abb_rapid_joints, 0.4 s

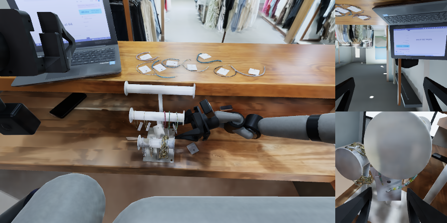R joints -48 38 -82 -78 45 -50 -54, 393 35 74, -27 96 -9, 93 29 23, 44. L joints 36 67 127 -141 6 -67 -67, 320 258 382, 93 1 -37, -1 100 -1, 89. Torso joints 600. Base. Camera 66 61 491, 70 0 -71, 0 -100 0
T_ROB_R: MoveAbsJ [-47.9,38.2,-81.7,-77.9,44.8,-49.6,-53.9], vmax, fine, tool0;
T_ROB_R: g_MoveTo 43.7;
T_ROB_L: MoveAbsJ [36.3,66.7,127.0,-141.3,5.7,-67.0,-66.7], vmax, fine, tool0;
T_ROB_L: g_MoveTo 89.0;
Set_torso [600.0];
Set_base [0.0,0.0,0.0];

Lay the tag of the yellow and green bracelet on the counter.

T_ROB_R: MoveAbsJ [-48.1,38.1,-81.8,-78.1,44.8,-49.4,-53.9], vmax, fine, tool0;
T_ROB_R: g_MoveTo 38.8;
Set_base [-0.2,-0.1,0.0];
